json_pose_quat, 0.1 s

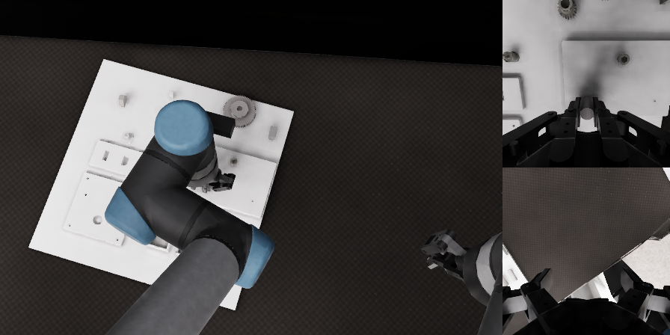R 328 -247 311, -1 -1 -100, -64 -77 1, 85. L 520 120 45, 0 0 -100, -25 -97 0, 15. Camera 239 20 1111, 28 1 -96, 4 -100 0
{"right": {"position": [0.328, -0.247, 0.311], "rotation": [0.006, 0.941, -0.338, -0.004], "gripper": 0.085}, "left": {"position": [0.520, 0.120, 0.045], "rotation": [0.001, -0.992, 0.124, 0.002], "gripper": 0.015}}

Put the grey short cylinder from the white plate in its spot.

{"right": {"position": [0.328, -0.247, 0.310]}, "left": {"position": [0.521, 0.120, 0.046], "rotation": [0.001, -0.992, 0.124, -0.001], "gripper": 0.000}}
